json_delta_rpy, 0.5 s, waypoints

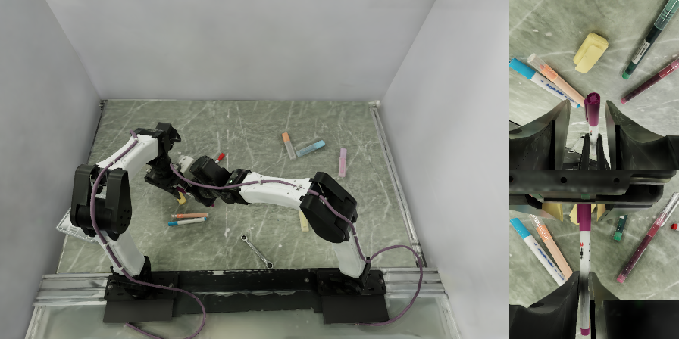R 257 154 87, 33 62 -71, 88 -47 0, 9. L 285 217 75, -2 -1 -100, 88 -48 -1, 35. Camera -179 18 968, 52 -4 -85, -3 -100 3

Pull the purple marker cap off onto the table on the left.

{"right": {"position": {"x": -0.3, "y": 0.4, "z": 0.5}, "rotation": {"roll": 0.6, "pitch": -0.2, "yaw": 0.2}, "grip": 0.00}, "left": {"position": {"x": 2.7, "y": -2.9, "z": 0.0}, "rotation": {"roll": 0.3, "pitch": -0.4, "yaw": 0.4}, "grip": 0.00}}
